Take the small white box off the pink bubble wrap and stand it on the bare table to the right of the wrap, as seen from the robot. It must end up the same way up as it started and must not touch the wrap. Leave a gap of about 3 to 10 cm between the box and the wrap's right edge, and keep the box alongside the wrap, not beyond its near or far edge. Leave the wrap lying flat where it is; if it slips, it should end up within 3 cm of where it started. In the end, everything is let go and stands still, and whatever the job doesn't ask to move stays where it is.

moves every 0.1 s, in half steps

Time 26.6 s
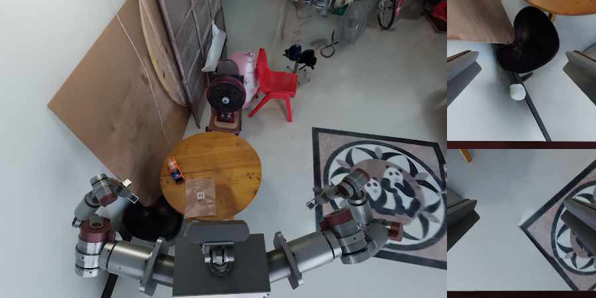C556 R608815382498595531574481564081e649776333 L373808387499596527579518442083e342772340

L511506505499496498500e507504503
L535518522499486491500e528514512
L571540538498476487500e553526519
L607558546496466484500e579534524
L633568552496462484500e603538527
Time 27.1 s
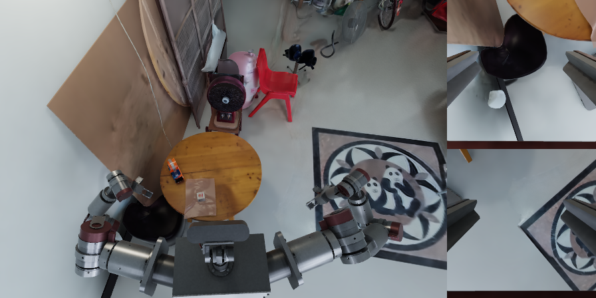C556 R608815382498595531574481564081e649776333 L390819394502597524591508460083e354777343

L652574551500460486500e621538521
L669570546505462489500e633534513
L673560538510466493500e638524507
L670540531514472495500e632514499
L658522525518480494500e622504491
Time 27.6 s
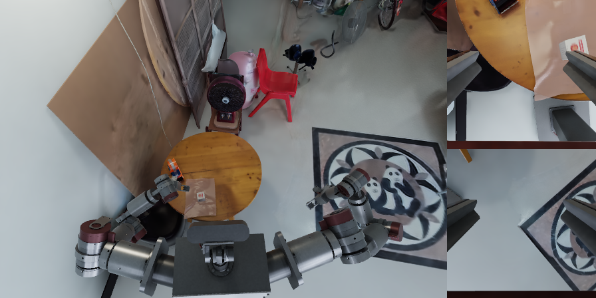C556 R608815382498595531574481564081e649776333 L431836405500595532600502492083e385784345

L638504521521486495500e603500485
L607496512516490496500e579496487
L566492507510494497500e549494492
L525492504e520496498
L503494505
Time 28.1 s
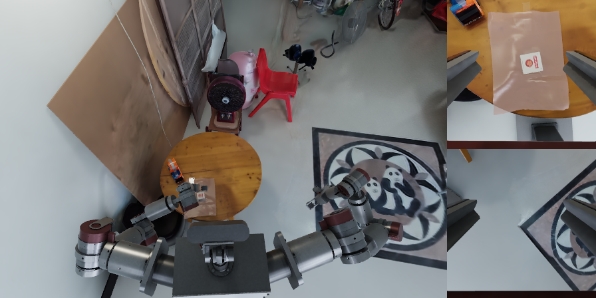C556 R608815382498595531574481564081e649776333 L451836406501591542600500498083e401784343

L499494506
L498494504
L498496504
L498496504
L500496503
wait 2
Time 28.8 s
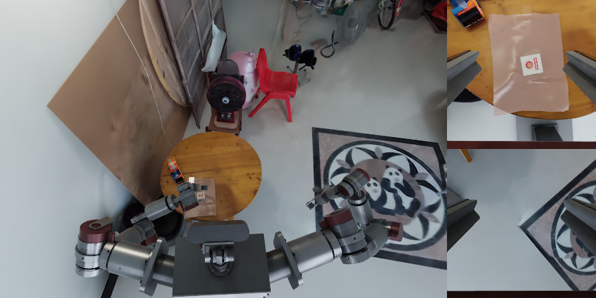C556 R608815382498595531574481564081e649776333 L451836407501591542600500498083e401783343

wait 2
L503506500e500500500
L512524503504494502500e502500499
L521546505510488503500e506498498
L522564506512488503500e507500495
L517576507512488503500e509500496
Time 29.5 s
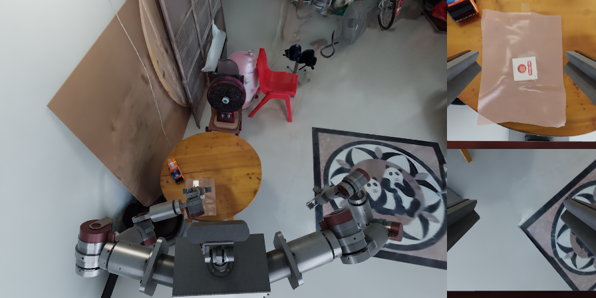C556 R608815382498595531574481564081e649776333 L456846409495587548600500509083e402783343

L513578508515488504500e511498495
L506570508514490502500e509500496
L502554506513492501500e507500495
L499532506508496501500e505500497
L500512503e502500499
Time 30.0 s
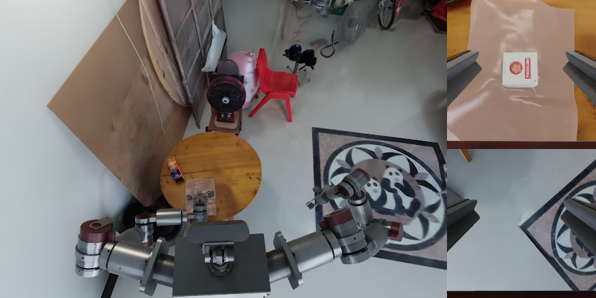C556 R608815382498595531574481564081e649776333 L457860410490582556599500517083e404783341

hold
hold
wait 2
L500512497
L499524498
L499528498
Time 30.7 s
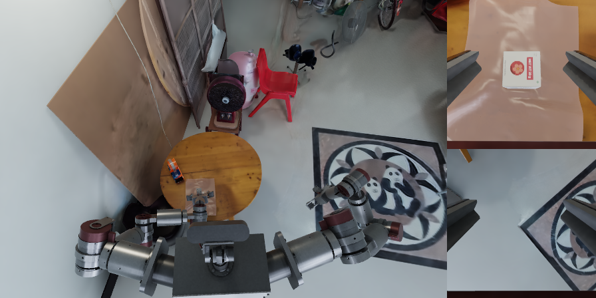C556 R608815382498595531574481564081e649776333 L456864411490582557599500517083e405783341

L499528498
L500528497e501496504
L499526498e500494507
L496524501
L498516501
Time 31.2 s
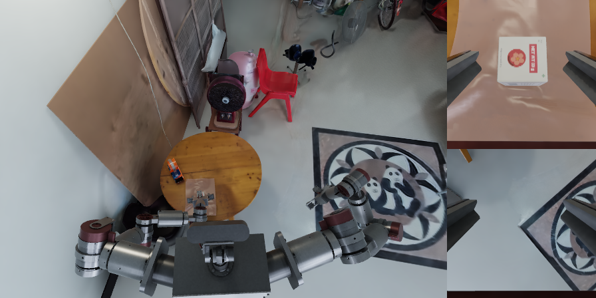C556 R608815382498595531574481564081e649776333 L456870410490582557599500517083e405783341

L502506499499500498460
L500502500500500500460
L497502500500500500460
L500500497500500500460
L500500500500500500461
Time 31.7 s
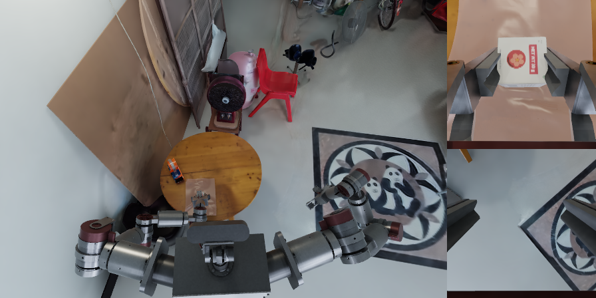C556 R608815382498595531574481564081e649776333 L456871410490582557599500517038e405783341

L500500500500500500463
L500500500500500500463
L500500500500500500463
L500488500
L500476500
L500472500
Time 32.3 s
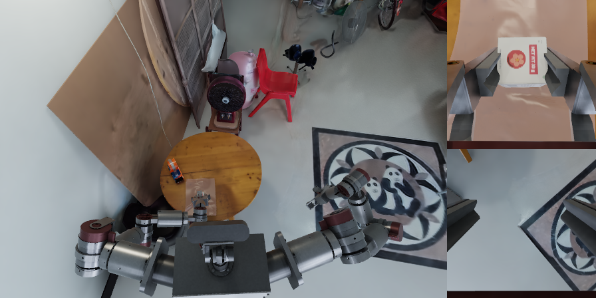C556 R608815382498595531574481564081e649776333 L456868409491582556599500517038e405783341

L498472501e491488521
L500472503e490486524
L497470507
L500474503
L501486502
